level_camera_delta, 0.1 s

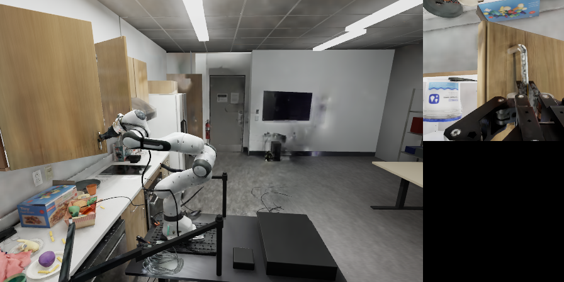R -670 292 1239, -84 47 28, -32 1 -95, 9. Camera 887, 0 23 97, 100 0 0

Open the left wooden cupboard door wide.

R523499465500505501491
